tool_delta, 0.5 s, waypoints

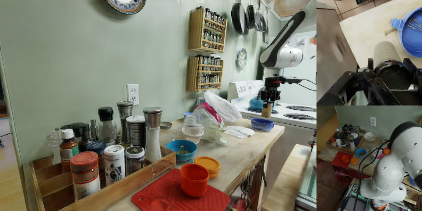R 667 177 904, -2 100 -1, -94 -3 -35, 50. Camera 303, 0 19 98, 100 -1 0

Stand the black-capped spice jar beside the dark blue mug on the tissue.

R494490534503501498460
